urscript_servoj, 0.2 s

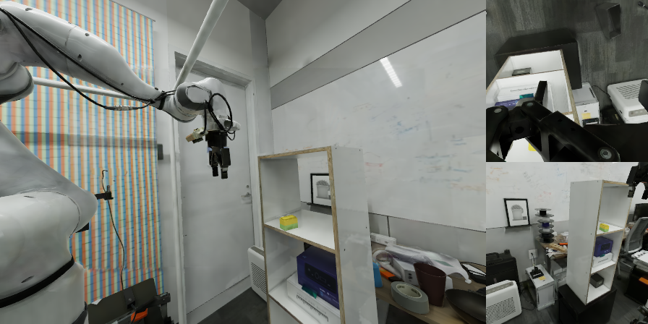R joints -10 -32 12 -134 9 105 3, 398 45 219, 3 6 -100, 9 99 6, 88. Camera 152 -453 253, 58 81 4, 81 -58 -6
servoj([-0.1744, -0.5568, 0.2066, -2.3373, 0.1646, 1.8364, 0.0514])
rq_move(0)

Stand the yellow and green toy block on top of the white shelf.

servoj([-0.2090, -0.5933, 0.2549, -2.3940, 0.3506, 1.9465, -0.1156])
